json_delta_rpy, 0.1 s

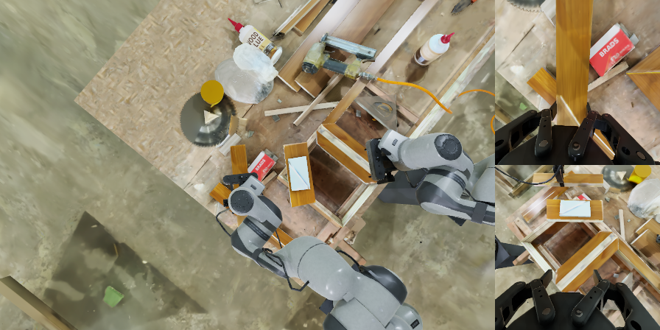R 330 -106 246, 19 20 -96, 73 -69 0, 88. L 577 267 70, 0 0 -100, -71 -71 0, 60. Camera 583 227 1494, 5 -5 -100, -77 -64 0

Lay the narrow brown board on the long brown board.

{"left": {"position": {"x": -14.9, "y": 3.9, "z": 0.6}, "rotation": {"roll": -0.2, "pitch": -0.2, "yaw": 7.2}, "grip": 0.23}}
